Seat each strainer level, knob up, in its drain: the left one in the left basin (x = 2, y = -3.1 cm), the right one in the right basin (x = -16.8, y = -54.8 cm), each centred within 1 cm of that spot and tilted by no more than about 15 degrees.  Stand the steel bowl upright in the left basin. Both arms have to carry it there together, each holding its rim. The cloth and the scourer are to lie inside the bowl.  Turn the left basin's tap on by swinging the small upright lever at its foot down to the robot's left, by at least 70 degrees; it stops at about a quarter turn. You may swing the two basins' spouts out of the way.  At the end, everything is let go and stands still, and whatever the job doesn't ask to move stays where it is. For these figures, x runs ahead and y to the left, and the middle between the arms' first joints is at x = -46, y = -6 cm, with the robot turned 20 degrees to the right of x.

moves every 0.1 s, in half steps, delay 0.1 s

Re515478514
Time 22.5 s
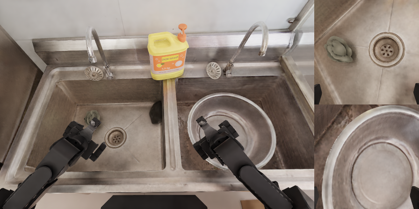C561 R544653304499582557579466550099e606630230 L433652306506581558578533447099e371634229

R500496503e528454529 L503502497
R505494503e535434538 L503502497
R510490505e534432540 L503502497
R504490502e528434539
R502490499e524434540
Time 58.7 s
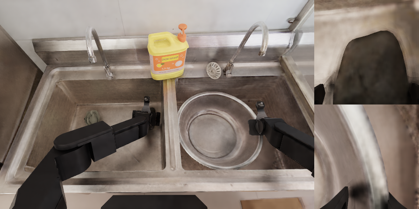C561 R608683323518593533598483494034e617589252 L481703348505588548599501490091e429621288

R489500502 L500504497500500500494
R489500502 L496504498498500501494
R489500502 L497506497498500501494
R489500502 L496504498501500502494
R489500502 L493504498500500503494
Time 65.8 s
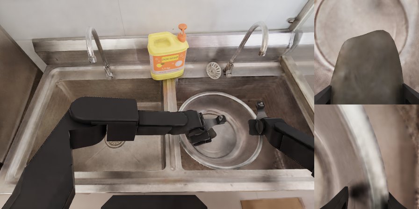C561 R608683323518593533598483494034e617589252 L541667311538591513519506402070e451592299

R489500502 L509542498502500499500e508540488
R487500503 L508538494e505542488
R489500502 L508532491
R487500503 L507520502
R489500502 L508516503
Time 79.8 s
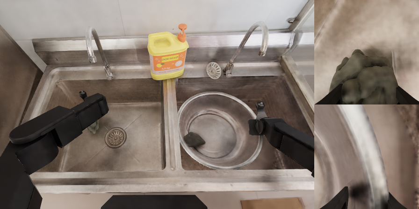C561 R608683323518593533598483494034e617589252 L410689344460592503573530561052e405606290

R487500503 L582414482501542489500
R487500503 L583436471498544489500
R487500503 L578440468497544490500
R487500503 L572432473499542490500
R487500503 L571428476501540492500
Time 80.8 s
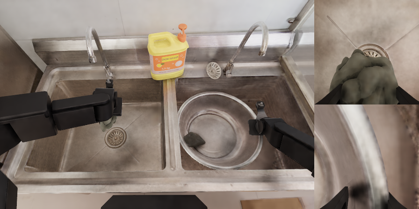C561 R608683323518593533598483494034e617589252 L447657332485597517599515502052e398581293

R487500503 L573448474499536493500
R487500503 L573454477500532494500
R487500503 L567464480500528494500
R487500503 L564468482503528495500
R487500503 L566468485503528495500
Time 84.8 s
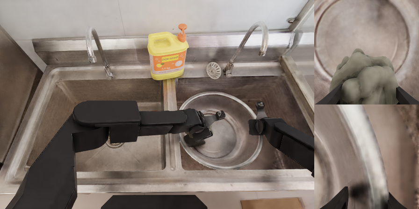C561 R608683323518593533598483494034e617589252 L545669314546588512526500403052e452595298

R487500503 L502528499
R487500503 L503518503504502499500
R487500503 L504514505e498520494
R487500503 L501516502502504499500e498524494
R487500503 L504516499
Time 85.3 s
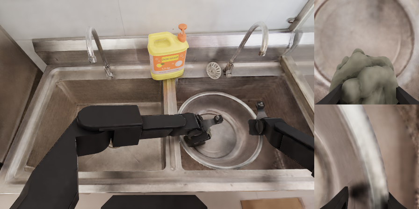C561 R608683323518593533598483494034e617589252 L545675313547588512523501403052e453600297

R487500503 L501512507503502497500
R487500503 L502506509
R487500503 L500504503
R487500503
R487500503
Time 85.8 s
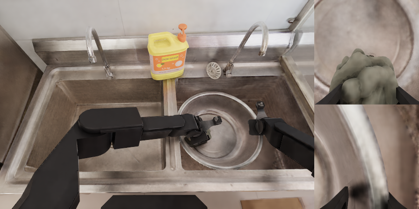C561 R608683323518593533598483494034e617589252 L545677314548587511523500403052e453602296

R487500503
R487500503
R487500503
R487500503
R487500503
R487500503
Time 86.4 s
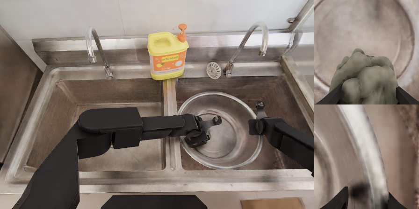C561 R608683323518593533598483494034e617589252 L545677314548587511522501402052e453602296

R487500503
R487500503
R487500503 L500500500500500500516
R487500503 L500500500500500500516
R487500503 L500500500500500500511
R487500503
R487500503
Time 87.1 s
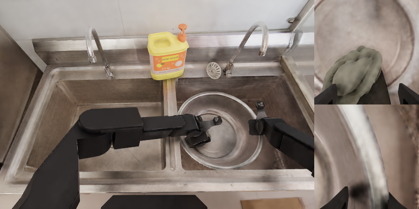C561 R608683323518593533598483494034e617589252 L545677314548587511522501402065e453602296

R487500503
R487500503 L486474496
R487500503 L471448493
R487500503 L464426489
R487500503 L470440505
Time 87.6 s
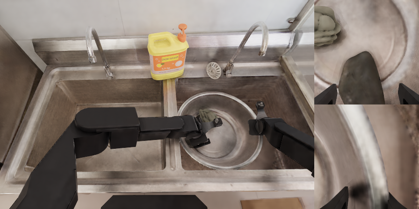C561 R608683323518593533598483494034e617589252 L543673311548587511521500402065e450601297

R487500503 L476442502499496498500
R487500503 L472438495497494500500
R487500503 L469422492497496497500
R487500503 L474440504e461480507
R494506500 L486450515496484501500e479490503
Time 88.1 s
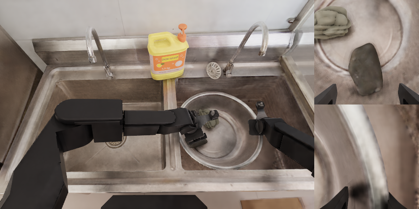C561 R608683323518593533598483494034e617589252 L536659312547587512525500403065e440594299

R499512496 L491452521490470503500
R503518492 L498450520489466499500
R510522487 L503454521489468499500
R516526481 L506458519489468499500
R522530479 L505458525492466499500
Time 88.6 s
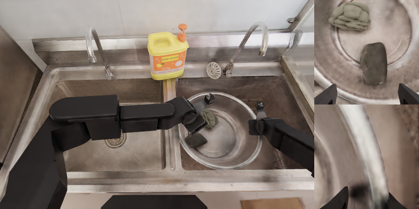C561 R607684323516592535599484496035e617589252 L533651318541590518552493415065e439593300

R528534474494502500500 L498466525490466501494
R531540468492504499500 L494474526489466499494
R533546464491506505500 L489482530489464499488
R536550462491506508500 L487488527489464499488
R539554459489506509500 L485494523489464499488
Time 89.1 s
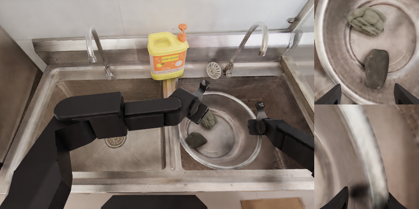C561 R607685325512592538599488498034e617590251 L531645325534591522576487436053e442592300

R500500500500500500504 L500500500500500500500
R500500500500500500500 L500500500500500500504
R488496495499498508500 L488502505498490501505
R501506486497500505504 L496498501
R500502487
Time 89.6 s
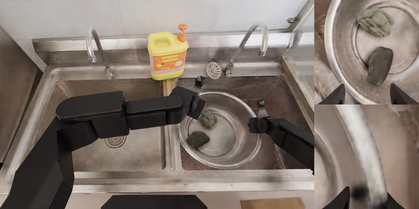C561 R607684327508591540600492498031e617589251 L530645327531592524582486445048e443592300

R500502487
R507506484 L491500505493486498494
R513508478498500504500 L485504513487472498494
R519516473498500507500 L485506513486468499488
R525522468497502508500 L488508513486468499489
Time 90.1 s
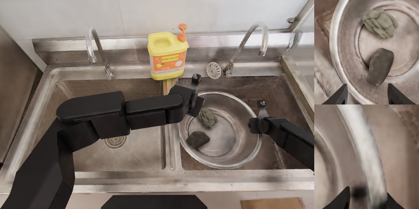C561 R607684326506591541600493500031e617589250 L528645329529592525588484456041e443593299

R530528467494504508500 L489506512485470497493
R533534464492506506504 L488506513486470496500
R534532466493506504500 L491504511490480498500
R538534462491506502500 L498504501494492500500
R537536458491506505500
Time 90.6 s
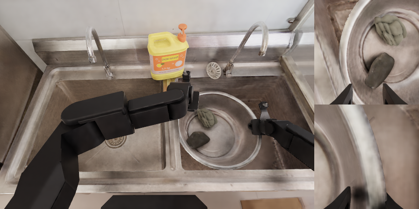C561 R606685326498590543600502502029e618589249 L525646332526594523595479478032e444596299

R537538458490508503500
R540540455490508503500
R543544452488506505504
R545546451487506503500
R546544453487508498500
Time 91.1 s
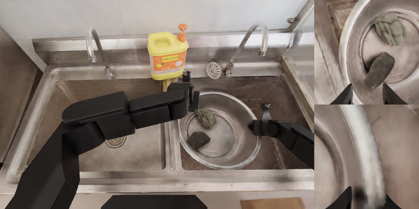C561 R606686326489589544599511504027e618590248 L525646331526594522595479478032e445596299

R545542454486510493504
R545542454486510493500
R545542454486508493500
R545542454486508493500
R545542454486508493500
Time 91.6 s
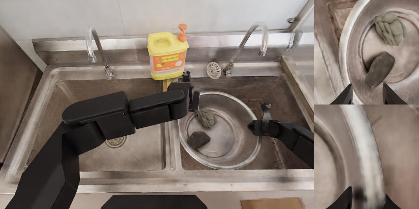C561 R606686326487589544599512504026e618590248 L525646331526594522595479479032e445596299

R545542454486508493500
R545542454486510493500
R553546455486510493500
R560550454486508493500
R568554453487510490500
R575558452485512489500
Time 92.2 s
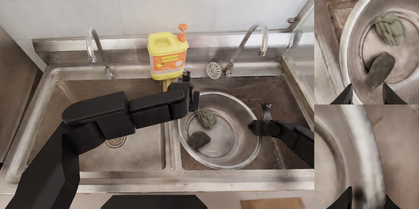C561 R606686326485588545599514505026e618591248 L525646331526594522595479479032e445596299

R579562451485512489500
R586566450484512487500
R582564445485514486500
R584566444484516485500
R500500500500500500500
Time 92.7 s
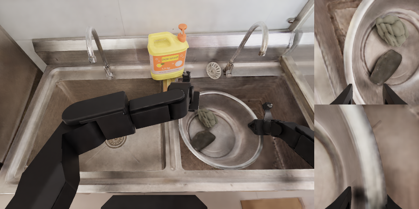C561 R607687328482587546598516508027e617592250 L525646331526594522595479479032e445596299

hold
R505500496
R521508490497504497504
R522508489497504497500
R522508489497504497500
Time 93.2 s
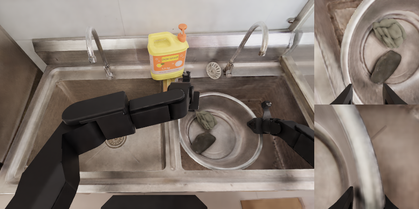C561 R606686329481586547598517509024e617592250 L525646331526594522595479479032e445596299

R522508489497504497533
R522508489497504497533
R516504491497502497523
R514498498499502498505
R513498500
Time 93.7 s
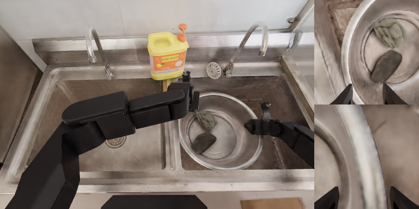C561 R606687328481587545598517508055e617592250 L525646331526594522595479479032e445596299

R511498501
R508498501
R510492494495508485500
R511486485490512469500
R489476481488506468500
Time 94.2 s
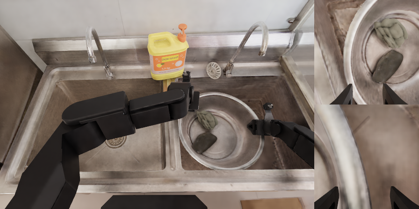C561 R611688326493590543600507501055e617592250 L525646331526594522595479479032e445596299

R474474482489504472500
R474476485489504472500
R474474488489506472500
R472482498494500487500
R464492510501494502500
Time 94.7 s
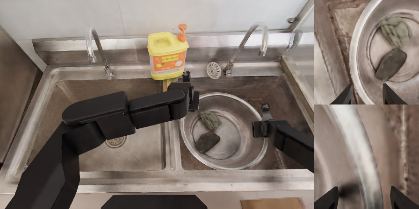C561 R614684320525592530597476491056e617589251 L525646331526594522595479479032e445596299

R471496512503496503500
R472496511501496504500
R471496512501494504500
R474496512503494503500
R478496511
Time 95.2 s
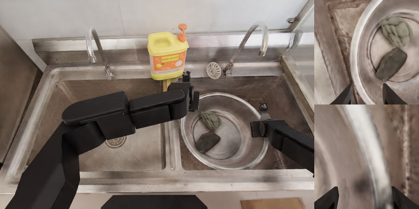C561 R613684320525592530597476492056e617588251 L525646331526594522595479479032e445596299

R488496505
R493498504
R493498504
R495498504
R497498503
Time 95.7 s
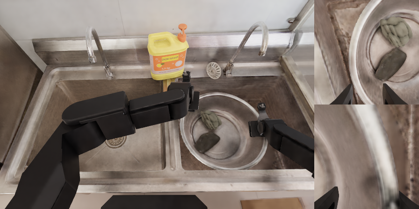C561 R611684321524592531597477493056e617589252 L525646331526594522595479479032e445596299

hold
hold
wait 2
R505500503500500506494
R509500508499500511494
R520500504501504507488
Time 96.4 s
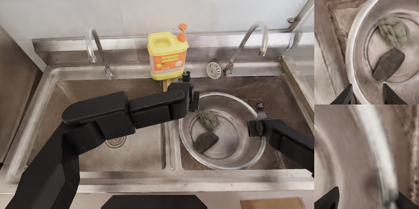C561 R608684321519593531598481497052e617588252 L525646331526594522595479479032e445596299

R531496502502508499488
R527498498500508497488
R524500498500506497488
R521500497499506498488
R521500497499506498488
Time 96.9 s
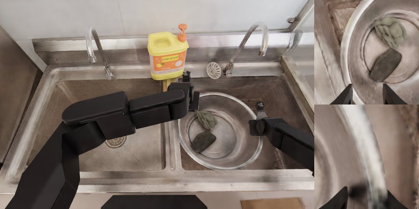C561 R608684322517593532598483497036e617588252 L525646331526594522595479479032e445596299

R521500497500506497494
R520500496500504497494
R513500497500504497494
R504500499500504497504
R497500500
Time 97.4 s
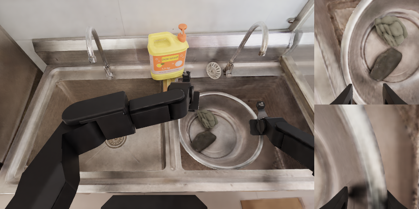C561 R609683322518593532598482495035e617588252 L525646331526594522595479479032e445596299

R487500500
R480502501
R473502502
R470504502
R473504502498496504500
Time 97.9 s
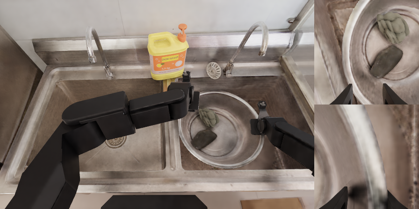C561 R610683323521593531598481492036e617588252 L525646331526594522595479479032e445596299

R474504501498494504500
R474504501500494503500
R476504502
R474504501498494504500
R479504503
R486502502
R489502499
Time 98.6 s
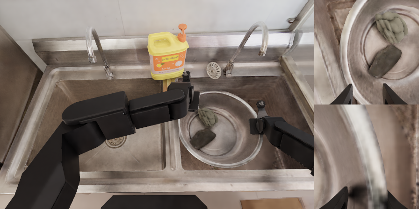C561 R609683323520593531598481493035e616589252 L525646331526594522595479479032e445596299

R492500499
R492500499
R492500499
R494500500
hold
hold
